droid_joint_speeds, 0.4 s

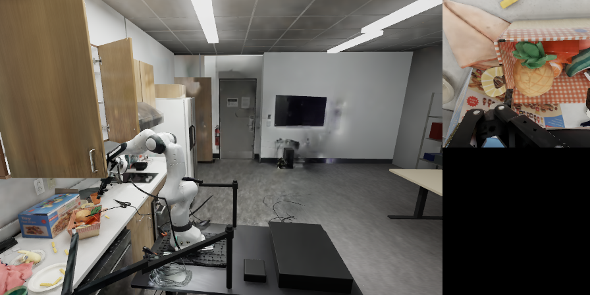R joints -42 6 27 -126 33 147 -71, 612 -115 197, 41 25 -88, -51 86 1, 81. Camera -377 1211 887, 9 -97 -23, -100 -10 0

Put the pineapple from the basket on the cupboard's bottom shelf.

[-0.01, 0.04, 0.01, -0.03, 0.02, 0.06, -0.06, 0.08]
